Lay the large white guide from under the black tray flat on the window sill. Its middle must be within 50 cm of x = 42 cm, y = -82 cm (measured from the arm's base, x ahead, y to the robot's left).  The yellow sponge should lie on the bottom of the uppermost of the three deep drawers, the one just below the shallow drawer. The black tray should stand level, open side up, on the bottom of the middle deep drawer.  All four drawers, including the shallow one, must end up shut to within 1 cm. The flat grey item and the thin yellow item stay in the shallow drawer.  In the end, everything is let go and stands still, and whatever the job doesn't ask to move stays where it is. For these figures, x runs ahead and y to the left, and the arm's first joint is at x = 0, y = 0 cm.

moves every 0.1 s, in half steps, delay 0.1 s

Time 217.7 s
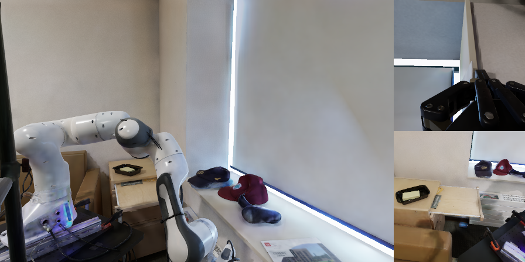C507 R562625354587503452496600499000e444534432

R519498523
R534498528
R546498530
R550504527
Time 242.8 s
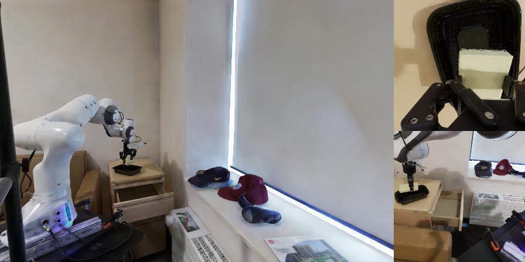C507 R361619631490599509439501421057e368514512

R496508506
R497502510
R499500512
R499500510
R501500510
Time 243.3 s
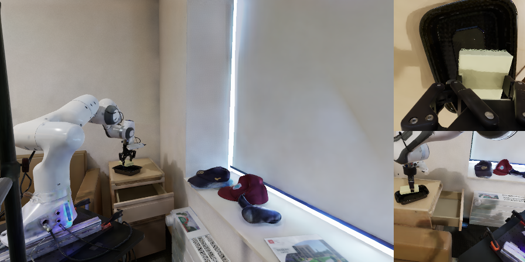C507 R361621630489599508439500421057e367514512

R501502510
R500504508
R500504506
R500504502
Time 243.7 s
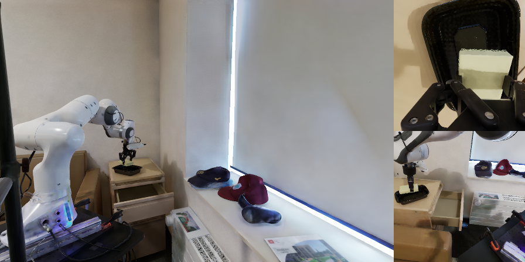C507 R361620631489599509439500421057e367515512

hold
hold
R502498496
R502496496
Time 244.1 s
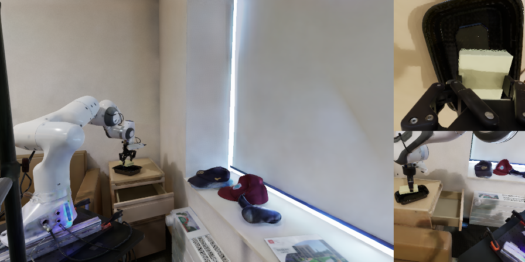C507 R361621632489599509439501421057e367516512

R502498496
R530498456498506500490
R531498452498508500490
R561498411500514500490
R581490377500518500490
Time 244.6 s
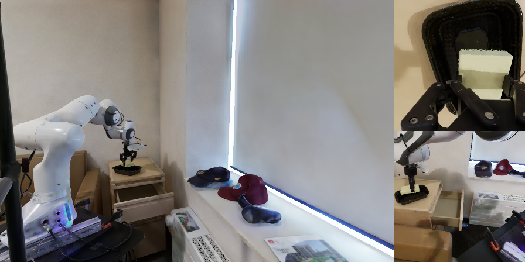C507 R363622630489599509438500422057e369513512

R598486344500522500490
R604478320498524500490
R604474308498524500490
R597474302498524498490
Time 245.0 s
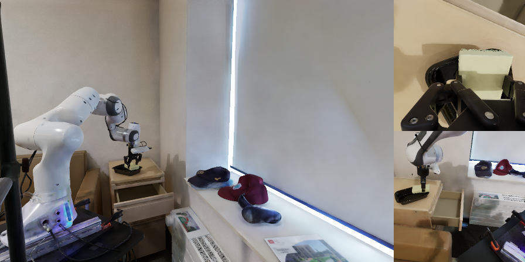C507 R378624616490599510430500429057e375500507

R593474301500522498490
R586494307502520498490e543388409
R580512315502518500490e546412419
R560554346502512500490
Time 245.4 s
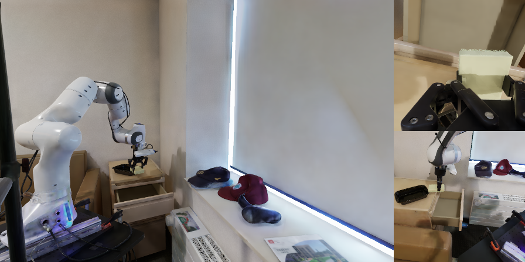C507 R394624594492599510421500439057e381487498

R537590378502508500490
R510622421
R492644456
R485658479506496502490
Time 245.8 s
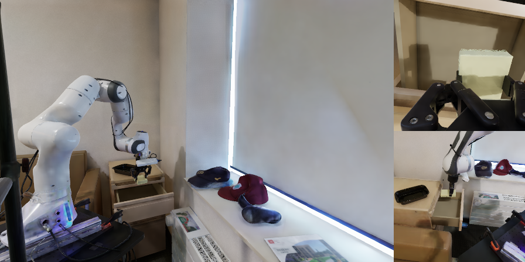C507 R403637577493599509417499445057e387487496

R488666493506494500490
R494668502506494500490
R499668510506494500490
R501650514506496500490
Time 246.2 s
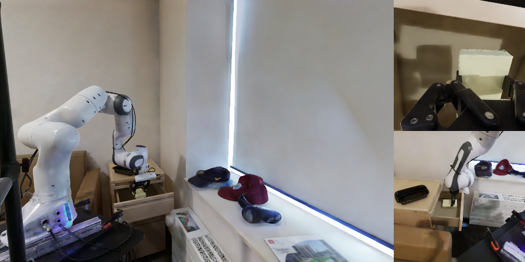C507 R402661573492599509417498445057e391503503

R503634516508496498490
R505600516508494498490
R503572516508494498490e514576507
R503540516506494498490
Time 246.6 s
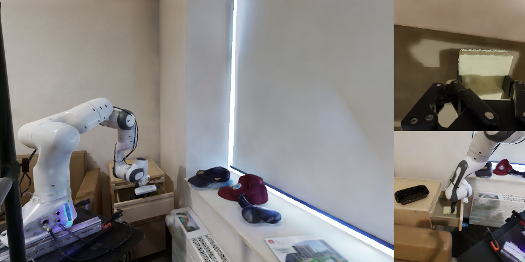C507 R402680572492599509416498445057e393520507

R501516516506494498490
R501502514506496498518
R501498510506498498518
R498500504504498500518
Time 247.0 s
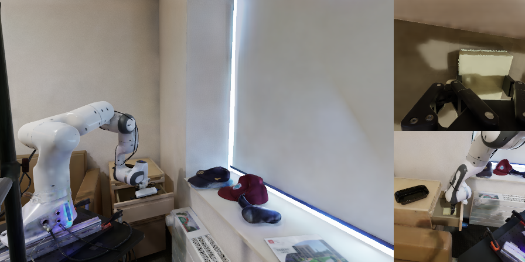C507 R402684574492599510417499444060e393524508

R496502502504498500512
hold
R496500500
R494498500
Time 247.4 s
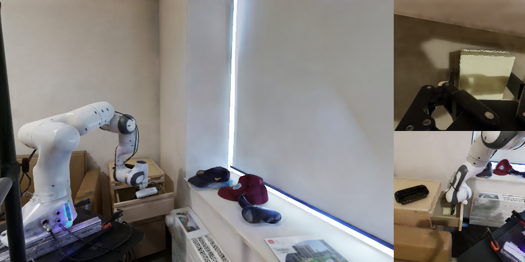C507 R403684574493599511418501443076e393525508

R494496500
R496494498
R496494498
R498496496
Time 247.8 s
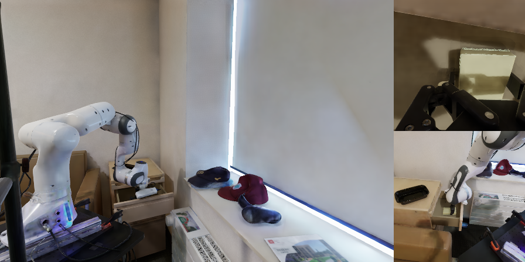C507 R402684575492599512418501443076e394525507

R498496496
R500496496
R500496496
R500496496
R500496496
R500496496
R500496498
R502494498
R502494500
R502496500
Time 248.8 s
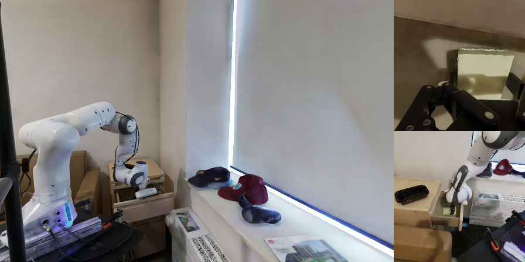C507 R402684574492599512418500443076e394525507

hold
hold
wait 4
R500446496496504496500
R500390492492506494500
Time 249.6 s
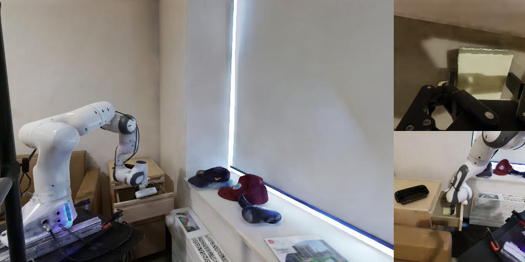C507 R402683574492599512418500443076e394523507

R499340486490510493500
R497306478486512493500
R508314435484516493500
R520336395484520495500
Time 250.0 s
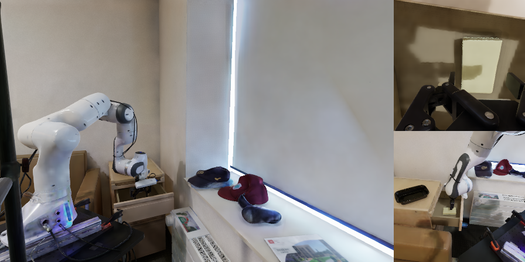C507 R403665576496599510416502446076e391509505

R538392348486524497506
R548442317488524499506
R554484311492524500508
R556508323496524500500
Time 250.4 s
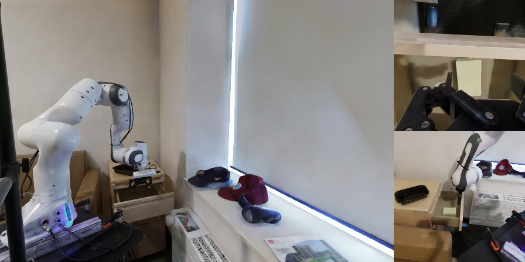C507 R410649553499600503410500456082e390489496

R537546378500524500500
R520574433502522500500
R496580498504518500500
R480584541506514500500
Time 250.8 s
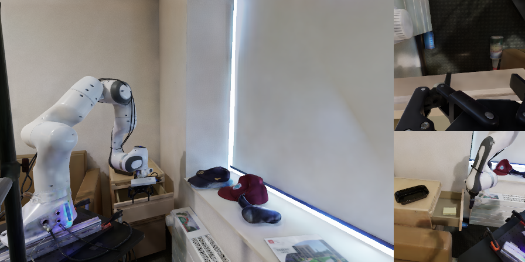C507 R415654535499600502406499466085e395488493

R472566566508510500500
R470546580508508500500
R463530592512506499500
R457520598514508499500
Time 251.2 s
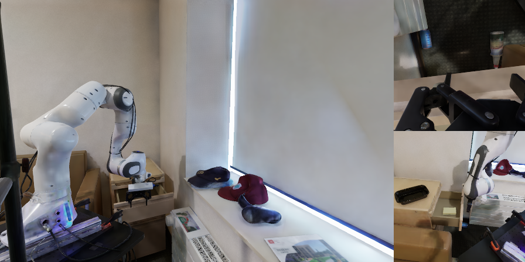C507 R410661539498600503405499469085e395494497

R438520610520510501500
R420522617524514503500
R397524632528516504500
R384526641530518506500
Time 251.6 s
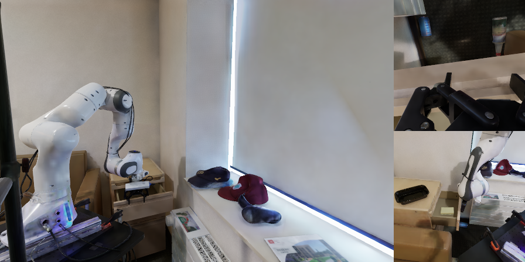C507 R403661550498599511404501472085e392497500

R378526645532520506500
R378526645532520506500
R389526638528518506500
R399526632526516507500
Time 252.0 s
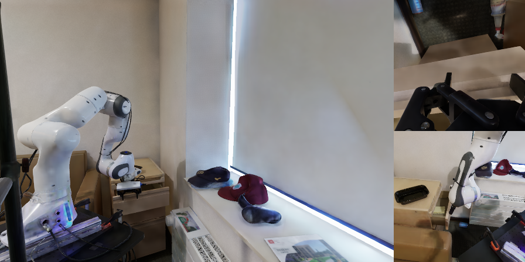C507 R387662565497597525402502479085e387502504

R428524612518514505500
R451520595514510503500
R468518580510508501500
R476516571508506502500
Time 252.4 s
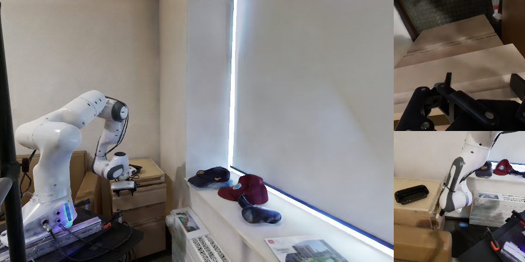C507 R377662577496595532402502482085e382507508

R478516569506506502500
R478516569504506502500
R476516569504506502500
R476516569502506502500
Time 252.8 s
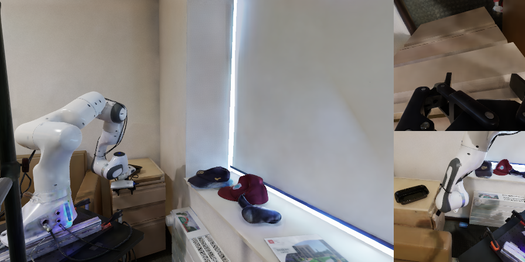C507 R374662583496594534402502483085e379509509

R481516559502506502500
R487516549
R496522506502506502500
R502528470502508502500
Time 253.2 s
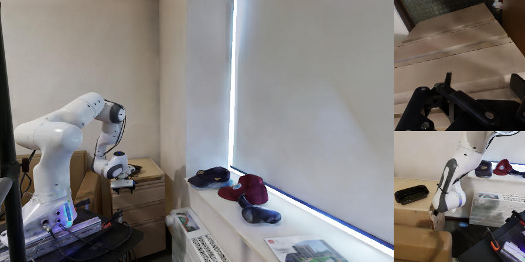C507 R373663585496594534401502483085e378510510

R506534436502510504500
R513538405502510504500
R510532423502508504500
R506522456e526514497
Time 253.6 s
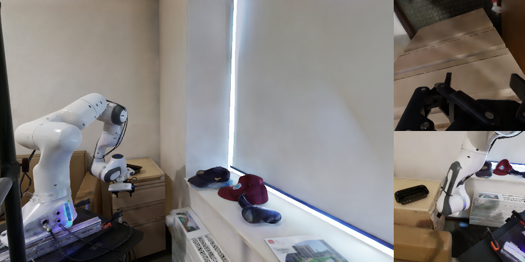C507 R374666577496594535401501487085e381511509

R499512488e508510500
R496506506
R498506508
R502506508
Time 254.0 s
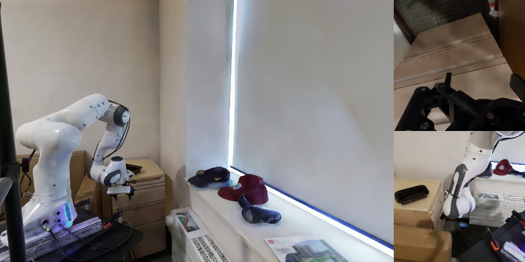C507 R374667572495594535401499488085e385512509

R502506506
R502508506
R502508504
R500508506
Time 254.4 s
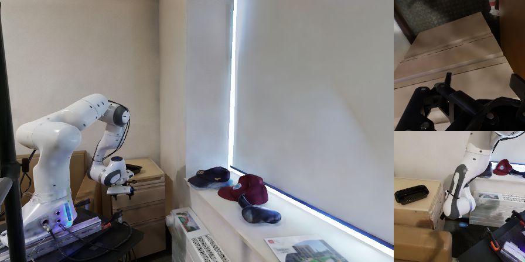C507 R374667572495593535401499488085e384512509

R500506506
R500504506
R502504504
hold
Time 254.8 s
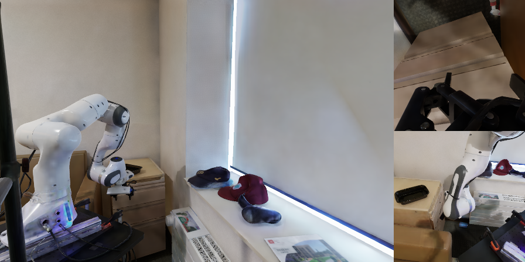C507 R374668573496593536401500488085e383513509

hold
hold
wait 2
R500500500e496498500
R498506502e492504502
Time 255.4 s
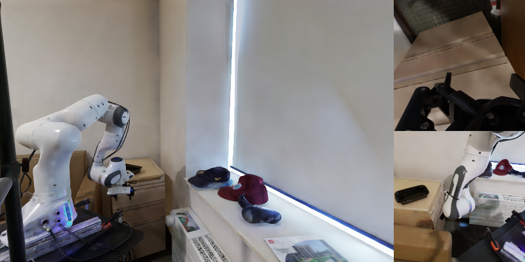C507 R374668573496593536401500488085e383513509

R498516502500504500500e482514507
R496528504500506498500e473526514
R492540508502508498500e461538518
R487550511502508498500e451550521
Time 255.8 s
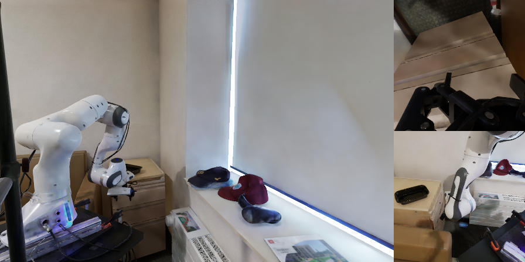C507 R375670573496593536401500490085e382515510

R485558511504506498500e443558521
R483562511504506498500e439564519
R480564509504504500500e435570518
R478564509e431572514
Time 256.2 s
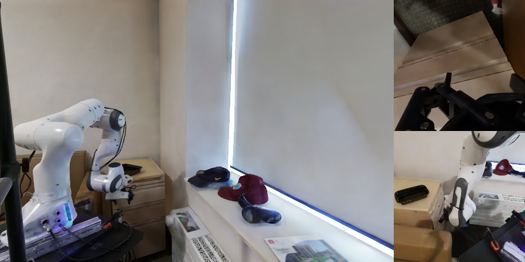C507 R372677574497593537400500492085e375522513

R476564505e430572510
R476560503e430572506
R474558501502498500500e432570502
R472552500e434566500
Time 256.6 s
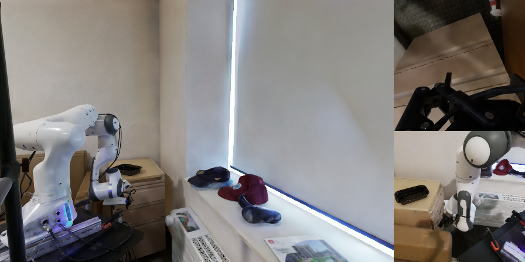C507 R368685573497593537400500492085e365531514

R476548497500496500500e440560495
R480542495498496500500e450554495
R484534497e458546492
R490526501498496500500e468538494
